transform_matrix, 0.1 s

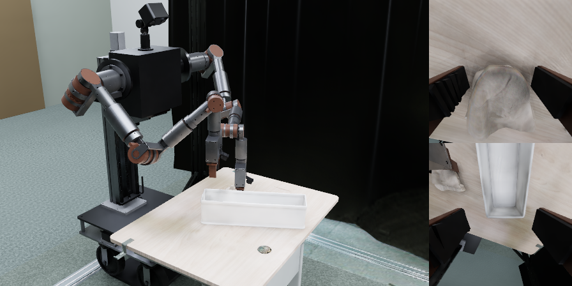R 472 -208 203, 0 0 -100, 44 -90 0, 72. L 473 -7 24, 0 0 -100, 47 -88 0, 72. Camera 1332 -1479 874, -53 78 -34, 83 56 0
right matrix: 0.898 0.439 -0.002 0.472 0.439 -0.898 0.004 -0.208 0.000 -0.005 -1.000 0.203; gripper: 0.072
left matrix: 0.882 0.471 0.001 0.473 0.471 -0.882 0.002 -0.007 0.002 -0.002 -1.000 0.024; gripper: 0.072

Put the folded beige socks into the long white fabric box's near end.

right matrix: 0.898 0.441 -0.001 0.472 0.441 -0.898 0.005 -0.208 0.002 -0.005 -1.000 0.203
